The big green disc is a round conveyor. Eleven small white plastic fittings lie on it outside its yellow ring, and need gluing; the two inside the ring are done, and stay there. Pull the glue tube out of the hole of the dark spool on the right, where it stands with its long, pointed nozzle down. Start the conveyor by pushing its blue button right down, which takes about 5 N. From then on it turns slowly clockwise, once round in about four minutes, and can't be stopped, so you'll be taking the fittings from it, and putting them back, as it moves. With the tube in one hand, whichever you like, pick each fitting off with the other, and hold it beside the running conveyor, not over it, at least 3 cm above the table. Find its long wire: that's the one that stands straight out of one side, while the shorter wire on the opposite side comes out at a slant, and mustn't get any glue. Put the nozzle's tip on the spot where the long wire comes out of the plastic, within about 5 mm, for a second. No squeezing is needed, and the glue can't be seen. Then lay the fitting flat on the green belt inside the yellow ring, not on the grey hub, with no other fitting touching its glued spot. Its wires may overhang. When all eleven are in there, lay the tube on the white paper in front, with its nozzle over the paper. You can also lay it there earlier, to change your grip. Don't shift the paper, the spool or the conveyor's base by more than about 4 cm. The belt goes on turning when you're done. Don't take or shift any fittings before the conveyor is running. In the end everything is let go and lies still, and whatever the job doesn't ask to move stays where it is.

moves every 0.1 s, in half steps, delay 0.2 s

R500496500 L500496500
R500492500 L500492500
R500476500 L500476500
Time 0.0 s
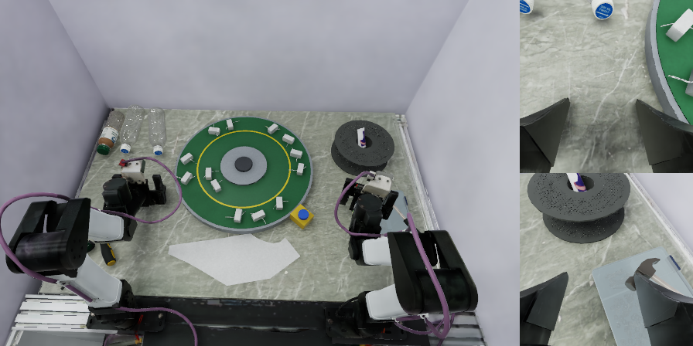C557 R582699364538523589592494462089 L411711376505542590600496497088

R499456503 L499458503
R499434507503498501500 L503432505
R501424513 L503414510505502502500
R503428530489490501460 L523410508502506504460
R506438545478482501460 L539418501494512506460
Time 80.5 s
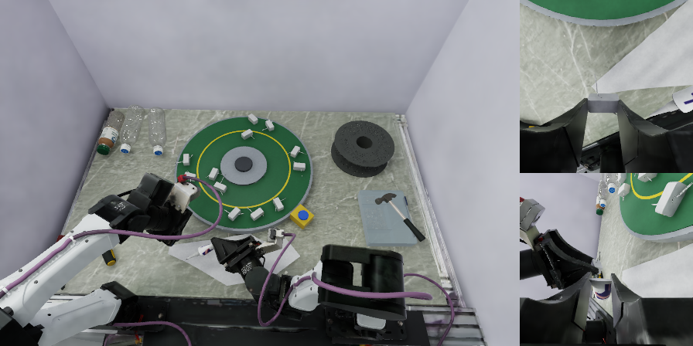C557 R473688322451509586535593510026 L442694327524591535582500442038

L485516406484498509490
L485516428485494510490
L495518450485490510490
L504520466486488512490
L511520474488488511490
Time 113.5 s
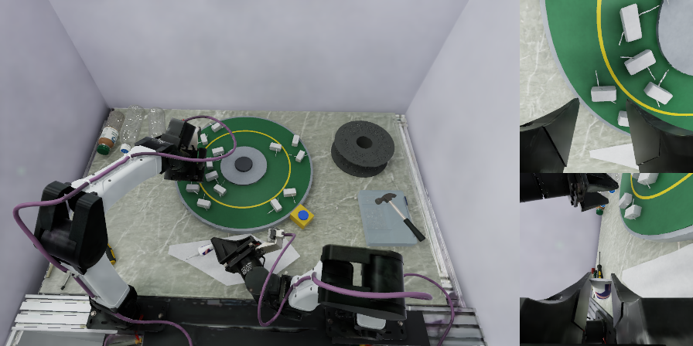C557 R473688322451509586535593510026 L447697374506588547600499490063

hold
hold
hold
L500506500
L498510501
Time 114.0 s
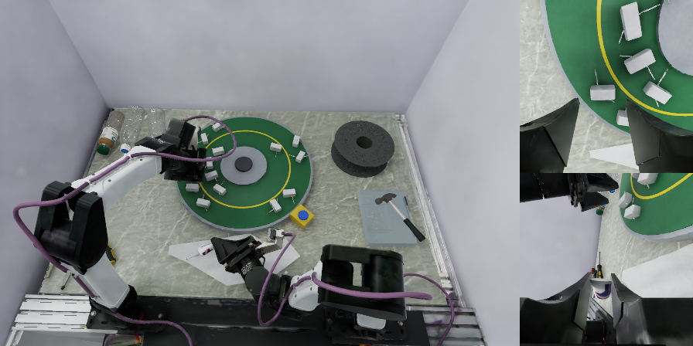C557 R473688322451509586535593510026 L447697374506588547600499490063

L495524503498502501500
L491538505
L490554503
L493566499495502503500
L497556499496504502500
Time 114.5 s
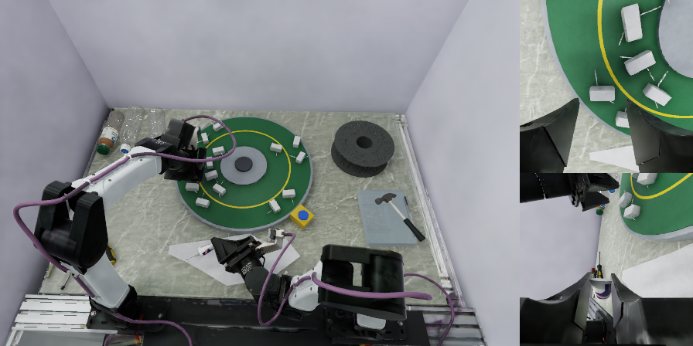C557 R473688322451509586535593510026 L447698375506588547600498491063

L501542502
L500530504
L500524504
L499526503498506501493
L497528499496504502493
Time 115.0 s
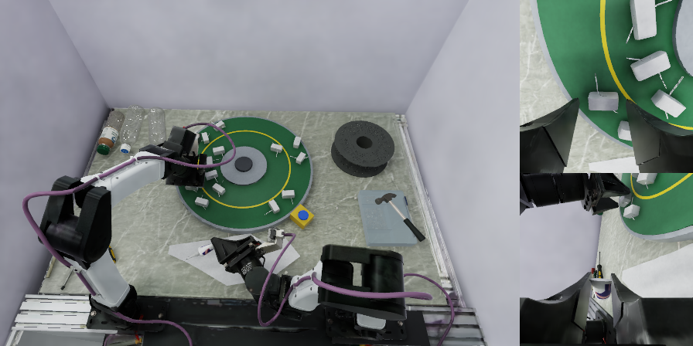C557 R473688322451509586535593510026 L446705375505588546600499492063

L496528497496504502489
L495524498496504502494
L495522498496504502489
L496518500496504502492
L495518498496504500460
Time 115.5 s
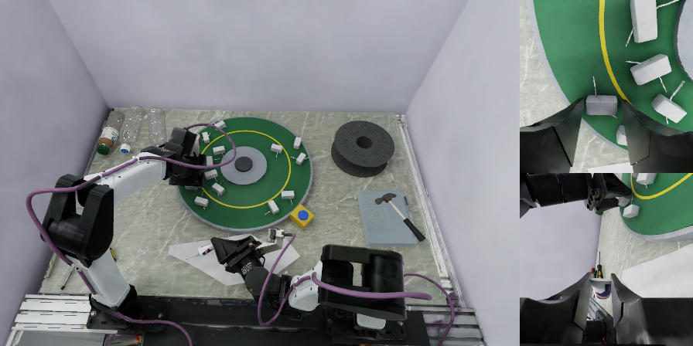C557 R473688322451509586535593510026 L446707375505588547600499491050

L497516499496506500460
L497506499496506500462
L499498498496506502462
L501462497496504500462
L501428497
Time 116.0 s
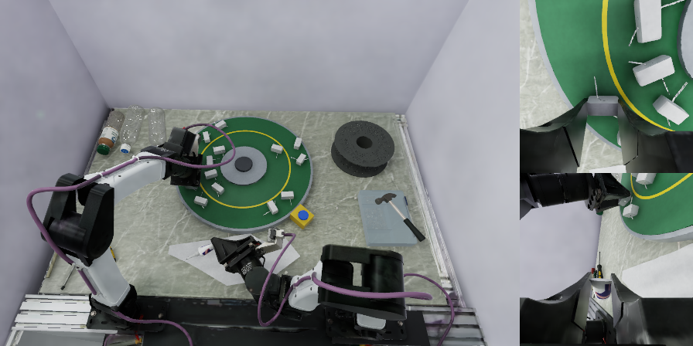C557 R473688322451509586535593510026 L446707376505588547600499491038

L500404488496508500490
L498396476496510500490
L492426440492516502490
L491450418492520502490
L492478399492524502490
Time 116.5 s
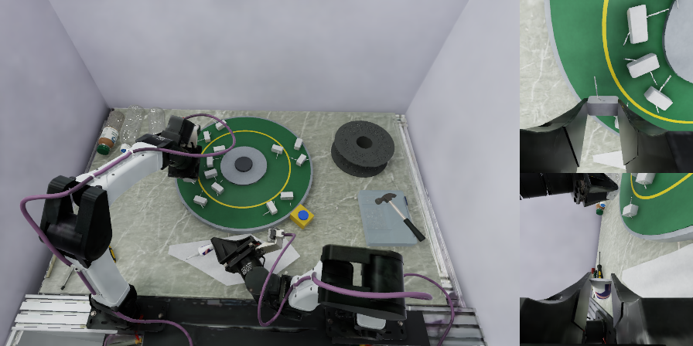C557 R473688322451509586535593510026 L445697376505589546599500490038

L495502387489526504490
L497512387488528502490
L504512391489528501490
L506506394493530499490
L506502394493528499490
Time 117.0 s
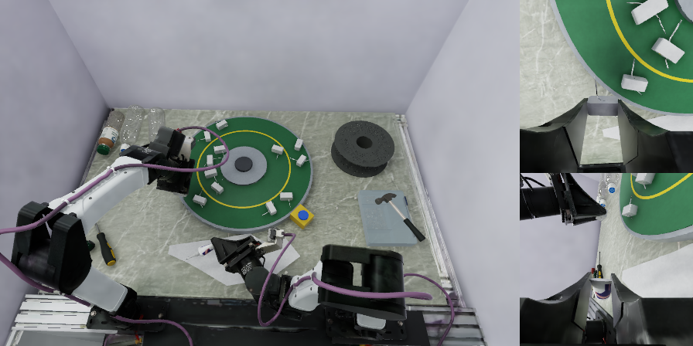C557 R473688322451509586535593510026 L442694360506591542598502480038

L506498394493528499490
L503498393491528500490
L501502390491528500490
L498504389489528501490
L497506387488528500490
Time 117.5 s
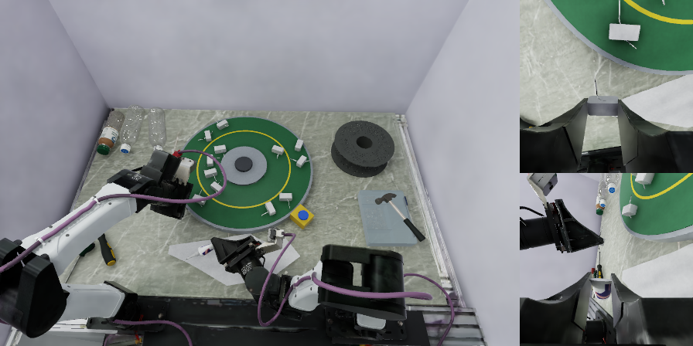C557 R473688322451509586535593510026 L441695343511591539595502467038

L497508387487528501490
L495510387487528501490
L494512385486528503490
L495512387486526503490
L494512394486524503490
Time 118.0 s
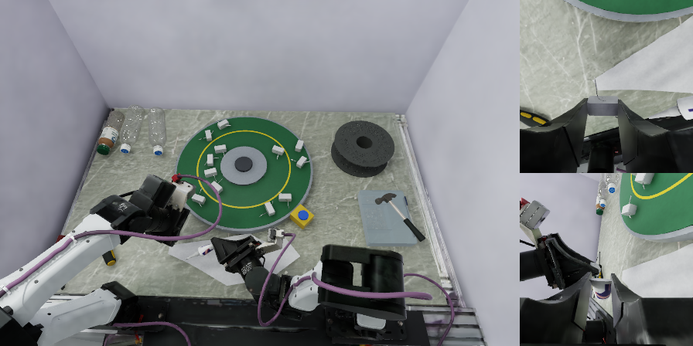C557 R473688322451509586535593510026 L441694326517592536589502454038

L493514417486516503490
L502516433486512503490
L512518448487510505490
L515518457489508504490
L517516468490504503490
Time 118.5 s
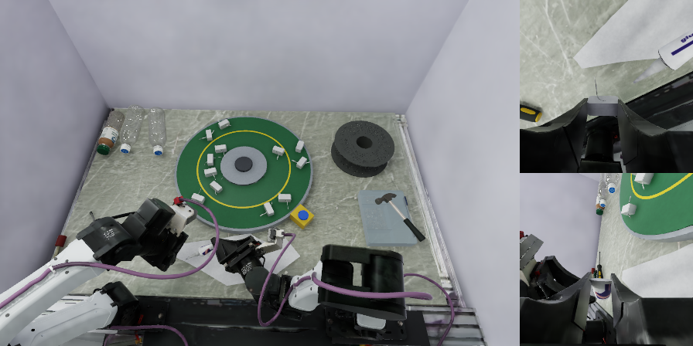C557 R473688322451509586535593510026 L442695312521593531582501442038

L514516481491498505490
L515516485493498504490
L516514491495498503490
L519508497
L515506498
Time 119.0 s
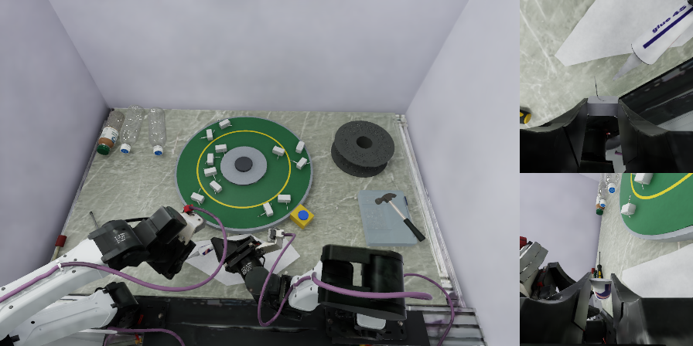C557 R473688322451509586535593510026 L445696308521594526579499439038

L517506498
L518504499
L515502498
L511502499
L506498499
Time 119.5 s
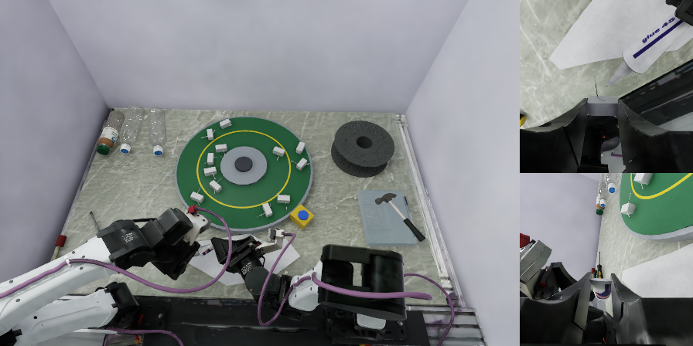C557 R473688322451509586535593510026 L448698307521595525580499440038

L504498500
L504498498
L504498498
hold
hold
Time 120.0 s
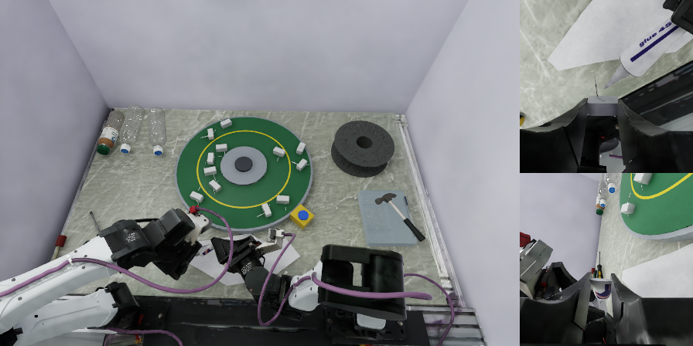C557 R473688322451509586535593510026 L449698307521595525580498440038

hold
hold
hold
L505498504
L507498505
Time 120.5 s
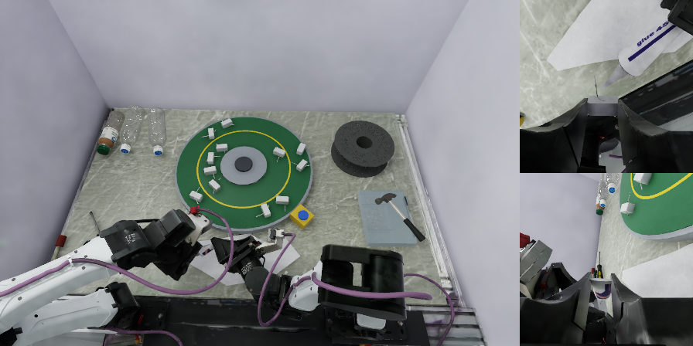C557 R473688322451509586535593510026 L449698307521594525580499440038

L512496509
L516492512
L518490515
L518492515
L517494514
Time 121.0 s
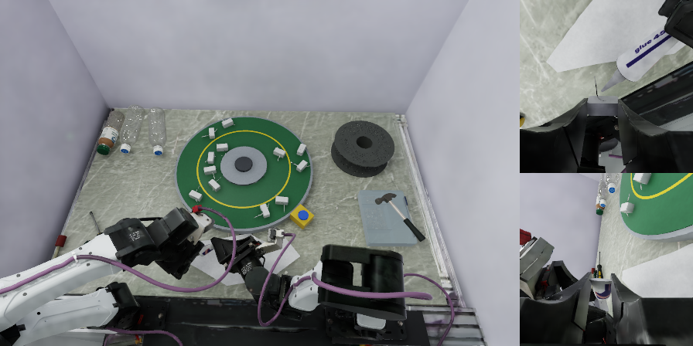C557 R473688322451509586535593510026 L450698308520595525580499440038

L513494511
L509494509
L507494505
L505496504
L504496503
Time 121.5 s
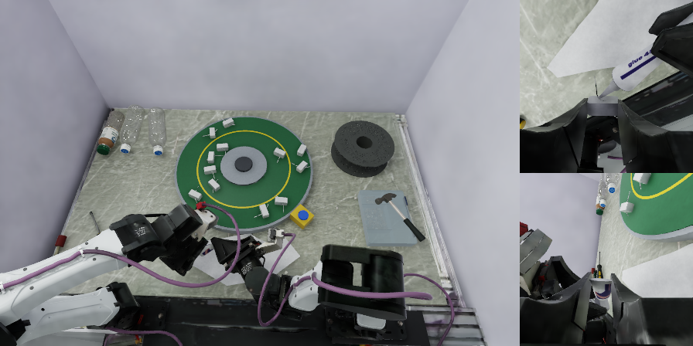C557 R473688322451509586535593510026 L452697310520595525580499440038

L504496503
L502496504
hold
hold
hold
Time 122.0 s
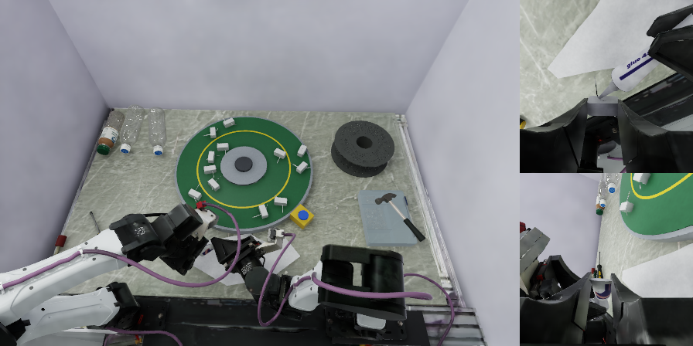C557 R473688322451509586535593510026 L452697310521595525580499440038

hold
hold
hold
hold
hold
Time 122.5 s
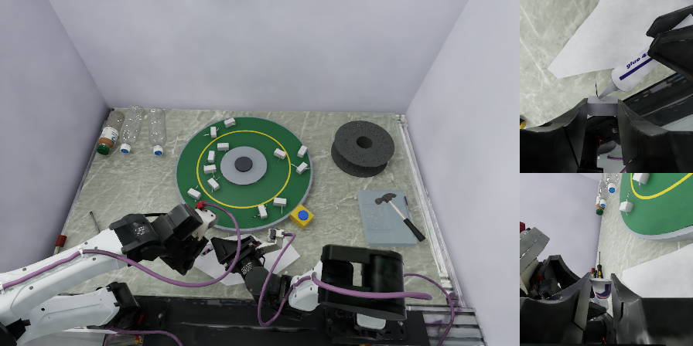C557 R473688322451509586535593510026 L452697310521595525580499440038

hold
hold
hold
hold
hold
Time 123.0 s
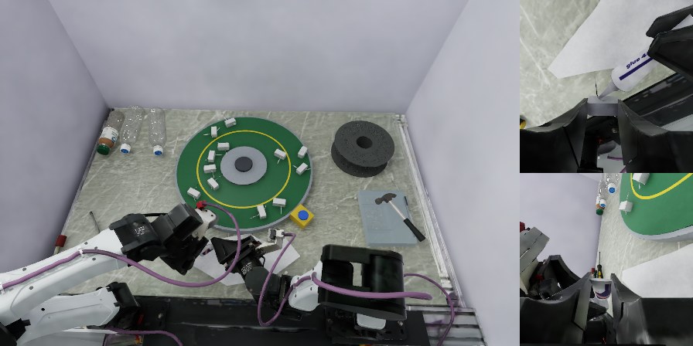C557 R473688322451509586535593510026 L452697310521594525580499440038

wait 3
L496500497
L490500494
L467502486
L444502476
L425506475499496503490
L412518469495494507490
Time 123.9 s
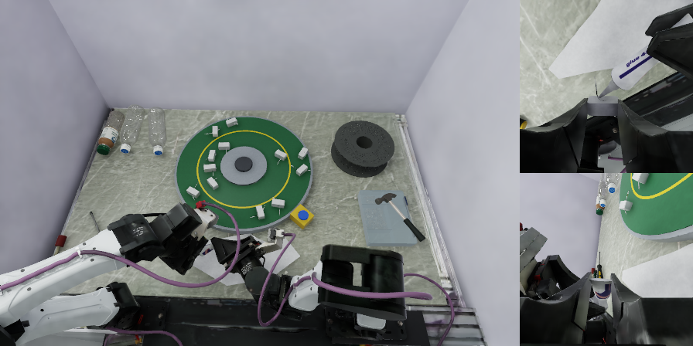C557 R473688322451509586535593510026 L452696310521594526580499440038

L428526494490488510490
L448528517486484512490
L470524544487480509490
L490520560490480508490
L508506578498480501490
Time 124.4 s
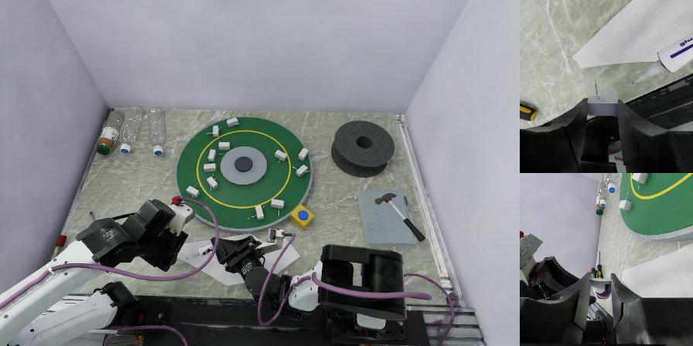C557 R473688322451509586535593510026 L442694313521592533585500447038

L519496588504478495490
L521494591507476496490
L520498587505474497490
L523500583505472497490
L522500581505468497490
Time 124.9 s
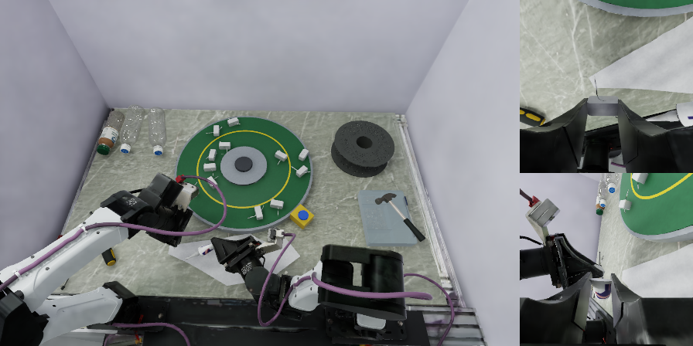C557 R473688322451509586535593510026 L442697328512595530592501460038

L524500581506466499490
L527500579506464499490
L531500577506462499490
L533500573506462499490
L539500570507462501490
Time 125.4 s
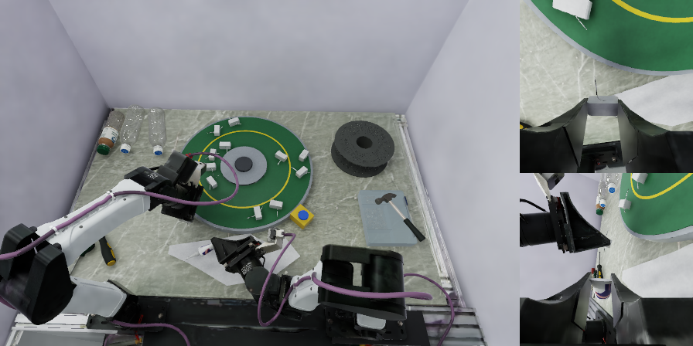C557 R473688322451509586535593510026 L449696344508594534597501474038

L541502566507464501490
L547502561507464501490
L551502559506464499490
L553502555507464501490
L554504552505464502490
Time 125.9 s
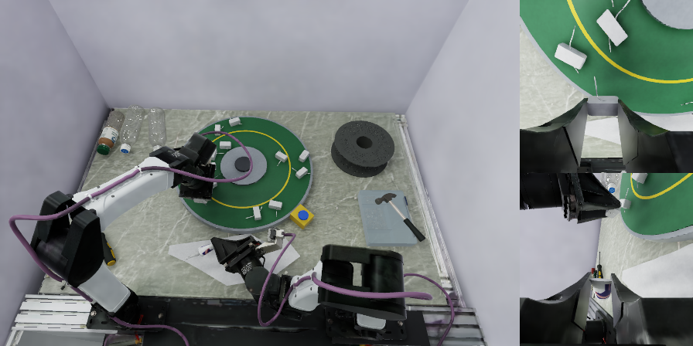C557 R473688322451509586535593510026 L457696358503592539600501491038

L546514538504464503490
L539524529502464504490
L517538511500470504490
L503546501498476505490
L492548493498484505490
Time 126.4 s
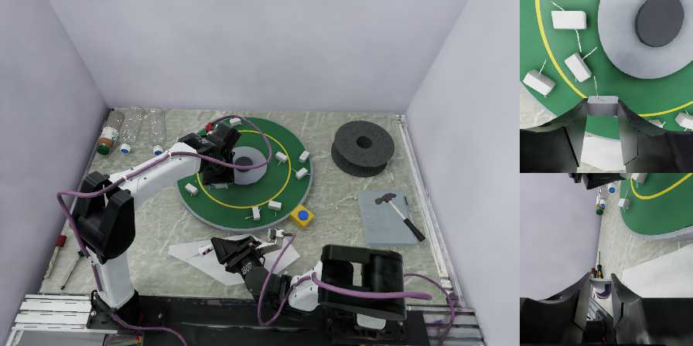C557 R473688322451509586535593510026 L471697371498589545600497509038

L489548492498488505490
L488548491498492505490
L486548487498494508490
L486540487498494508490
L485534490498494508490
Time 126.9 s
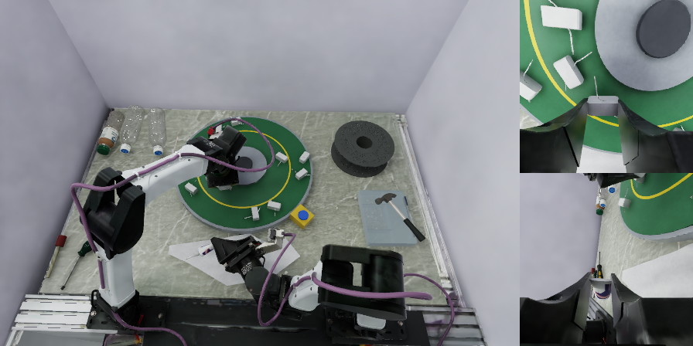C557 R473688322451509586535593510026 L473702372496589545599497515038

L484530488497494506490
L483528486497496506490
L482528485497496506490
L482526485497496506490
L483522486497496506490
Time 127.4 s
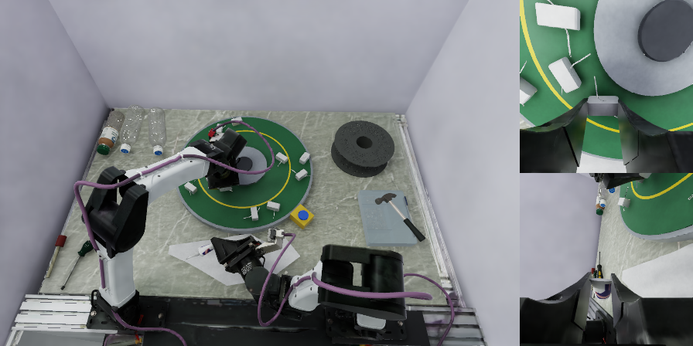C557 R473688322451509586535593510026 L473705373496589545599497516038

L482520487497496506490
L482518487495496507490
L482516487495496507490
L487510493498496505516
L487508493497496504516
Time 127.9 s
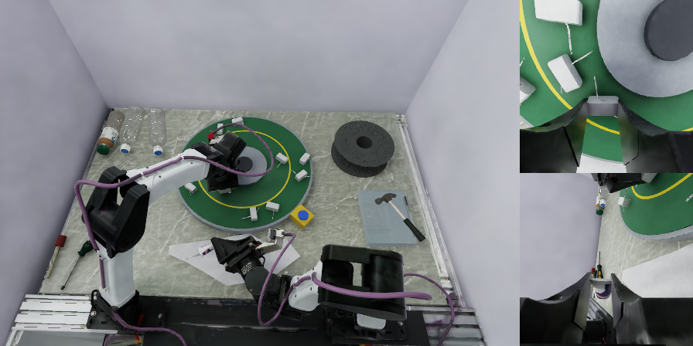C557 R473688322451509586535593510026 L472706372495589545599498516038

L490506494497498504516
L495502498
L497492499
L497486499
L500458500
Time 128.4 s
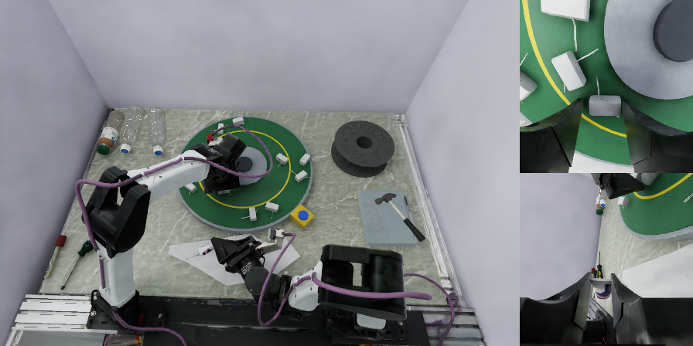C557 R473688322451509586535593510026 L470707371492589544598500518053

L504430503
L504410507501504497500
L502404508503506496500
L487424505501522497500
L473438506498538496500
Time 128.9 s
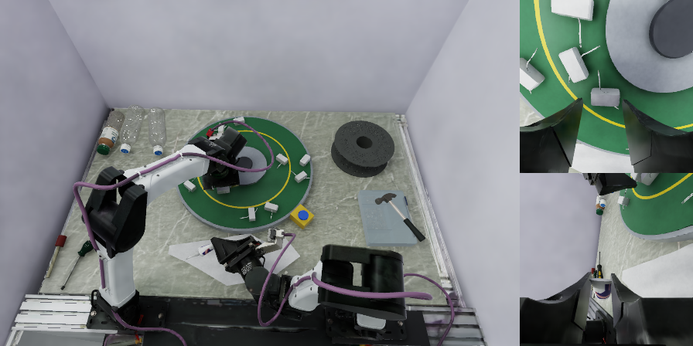C557 R473688322451509586535593510026 L470703371491590542598501518053

L458446512497552495510
L452448517499560494510
L452458517501566493507
L459462520501570490500
L464466522505574488500
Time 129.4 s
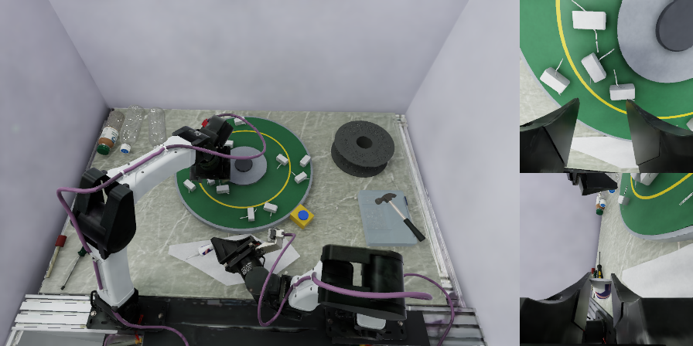C557 R473688322451509586535593510026 L462696373497592540600504499063

L466468526508574486500
L466470526513576486500
L470470528516576484500
L487466526517560486500
L491468525519556485500
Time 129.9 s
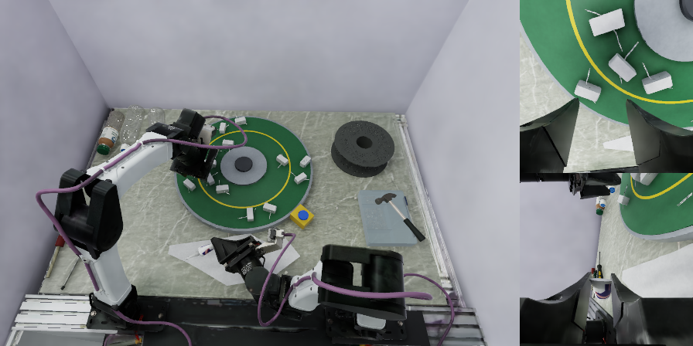C557 R473688322451509586535593510026 L450697376511593534594502466063

L496468523519552485500
L494470522518550483500
L495468521517538486500
L502468520519536485500
L509474516519536485500
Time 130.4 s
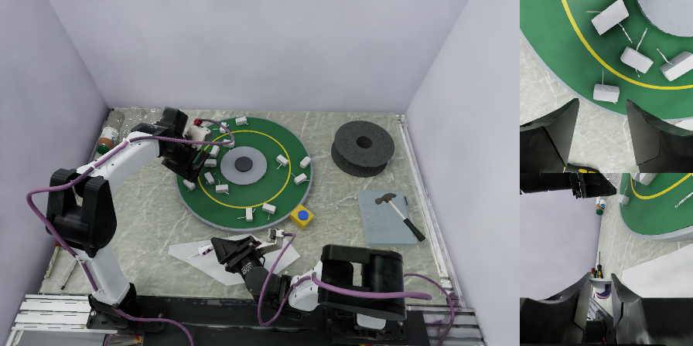C557 R473688322451509586535593510026 L444698378521592532582501443063

L508476514518536483500
L507472517516530484500
L512472518517524486500
L518476515517520486500
L519476514515516485500
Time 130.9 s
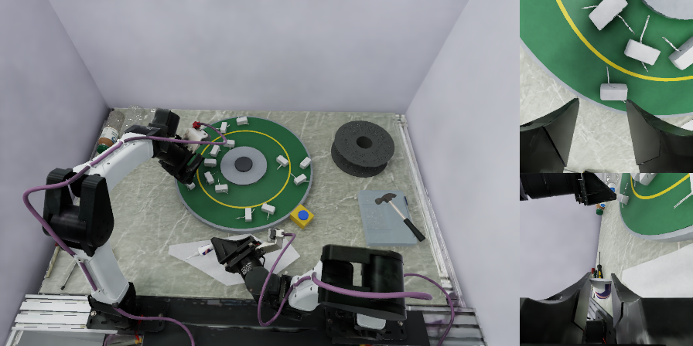C557 R473688322451509586535593510026 L441700379527591530573501432063

L518476513513512486500
L518470515513510486500
L517470514513510486500
L516470512513510486500
L517470511511510487500
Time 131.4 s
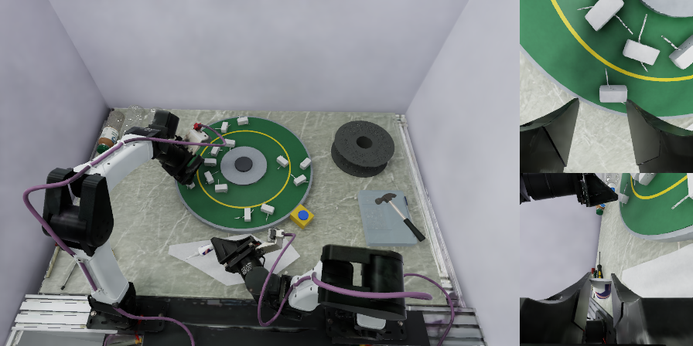C557 R473688322451509586535593510026 L442701379529591531571501429063

L516470512511508487500
L516468512511508487500
L516468512511506487500
L510472510510506490500
L508482507506504494500
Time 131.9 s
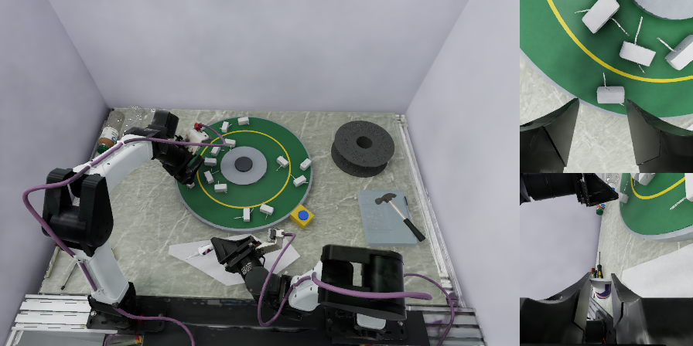C557 R473688322451509586535593510026 L442700379532590531569501428063

L505496502
L502504499
L499506498
L499506498
L499506498
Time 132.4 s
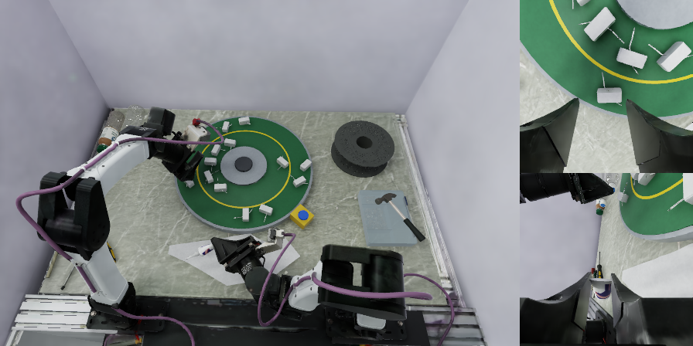C557 R473688322451509586535593510026 L444697381536587534568501426063

L499506498
L499506498
L499506498
L499504498
L499504498
L499504498
L499504498
L499504498
L500504500
L499504498
L500504500
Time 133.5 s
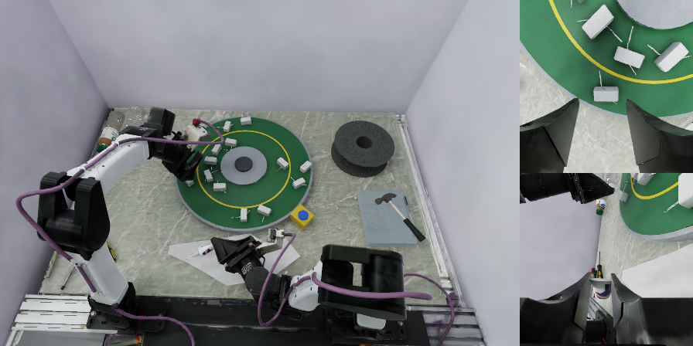C557 R473688322451509586535593510026 L444697381536587534568501426063

L498504501
hold
hold
hold
L499496503
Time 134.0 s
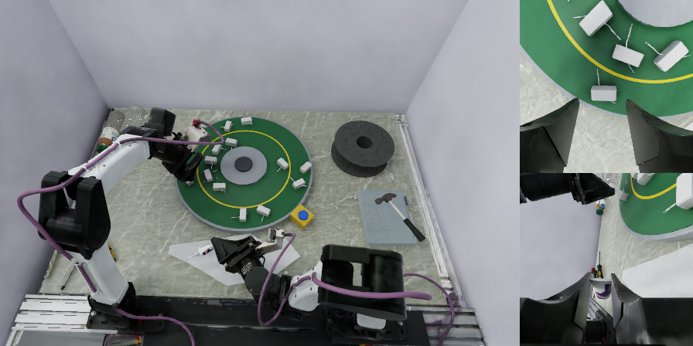C557 R473688322451509586535593510026 L444698380535587533568501426063

L501496502
hold
hold
hold
hold
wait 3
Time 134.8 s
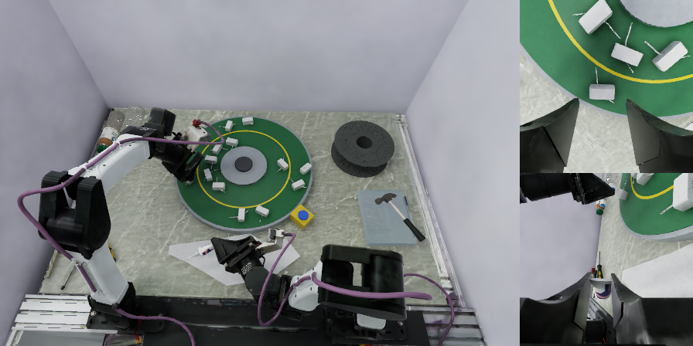C557 R473688322451509586535593510026 L443698380535587534568501427063

hold
hold
hold
hold
hold
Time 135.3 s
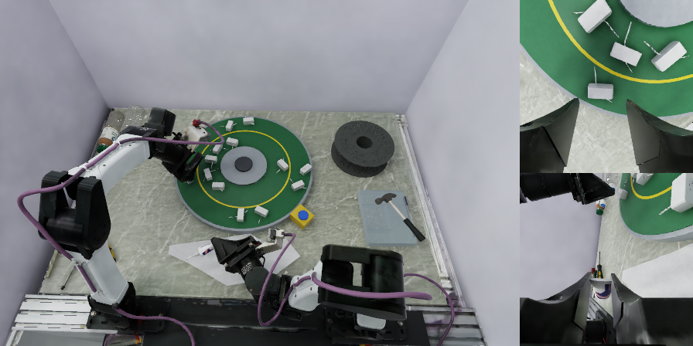C557 R473688322451509586535593510026 L443698380535587534568501427063

hold
hold
hold
hold
hold
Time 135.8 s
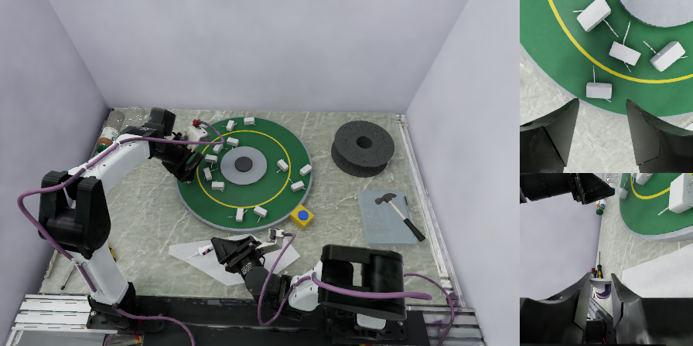C557 R473688322451509586535593510026 L443698380535587534568501427063

hold
hold
hold
hold
hold
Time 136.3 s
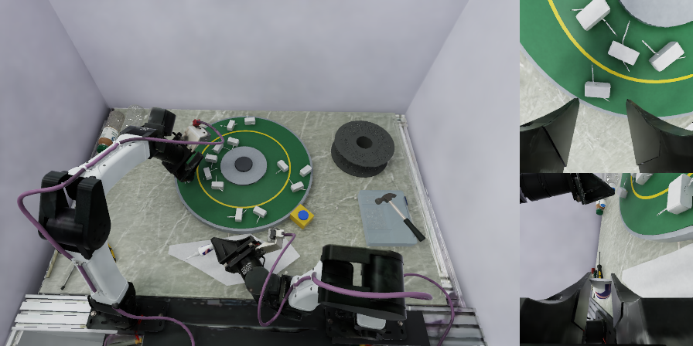C557 R473688322451509586535593510026 L443698380535587534568501427063

hold
hold
hold
hold
hold
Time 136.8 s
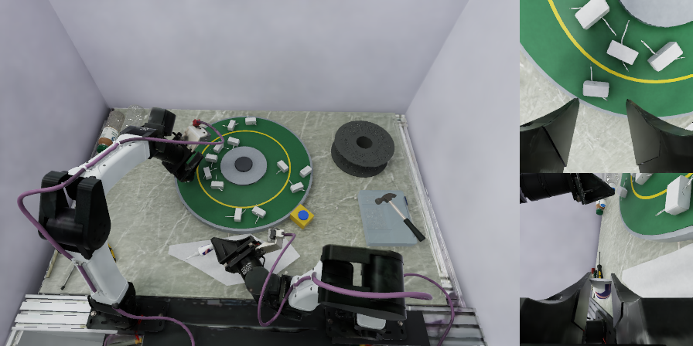C557 R473688322451509586535593510026 L443698380535587534568501427063

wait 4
L499494503
L499488503
L499484510502508499500
L497482515503514501500
L494490526501522502500
L491504530498524501500
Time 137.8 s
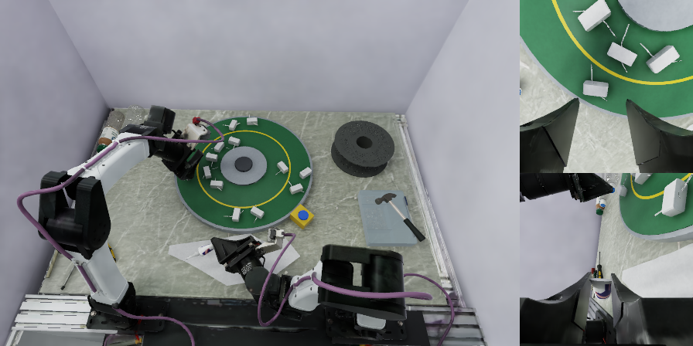C557 R473688322451509586535593510026 L444696382535587535568502427063

L489522522494522501500
L488538511489522501500
L491538505488522500500
L495528507490522499500
L497524506492518498500
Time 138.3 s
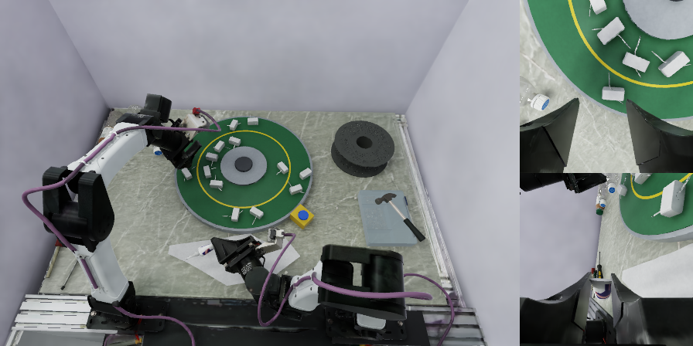C557 R473688322451509586535593510026 L442691390537585537560508420063

L498530501492516498500
L500536496490516499500
L500544491490512499500
L500546491489508497500
L499542489489506497500
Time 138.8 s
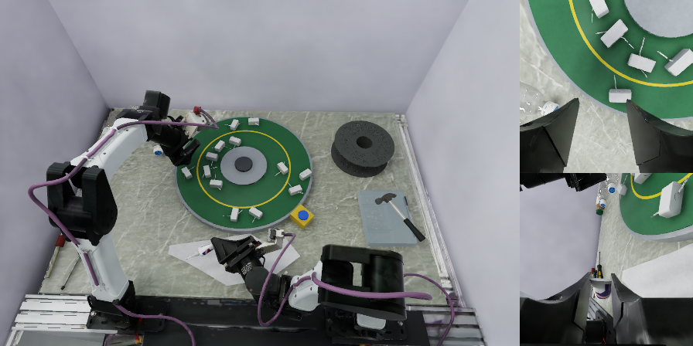C557 R473688322451509586535593510026 L442692393540585535553510416063

L499540489489506497500
L499540489489504497500
L500540488489504497500
L500540488489504497500
L499540489489504497500
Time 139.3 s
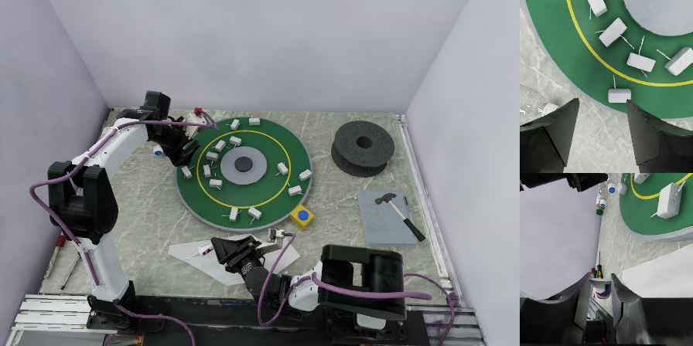C557 R473688322451509586535593510026 L442692393540585534552510415063

L499538489489504497500
L499526489492502498500
L501510493
L503498496
L502494499
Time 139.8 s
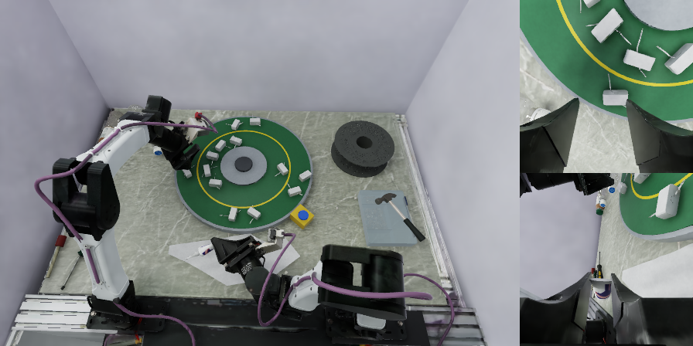C557 R473688322451509586535593510026 L441698391541586530551505414063

L500494500
L500494500
L500496500
L500496500
L500496500
